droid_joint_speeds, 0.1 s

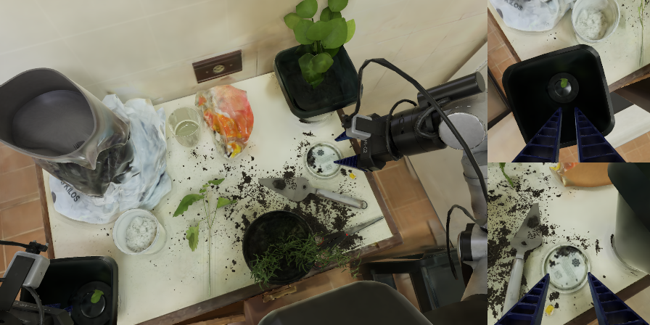R joints -23 -50 -14 -106 -83 97 -134, 391 -264 70, 28 58 -77, 90 -43 1, 54. L joints 47 91 82 -135 114 90 81, 238 332 195, 24 -13 -96, -47 -88 0, 20. Camera 179 33 840, 31 -10 -95, -31 -95 0

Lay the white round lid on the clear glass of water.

[0.17, -0.13, 0.33, 0.02, -0.01, -0.44, -0.06, 0.08, 0.00, 0.00, 0.00, 0.00, 0.00, 0.00, 0.00, 0.80]
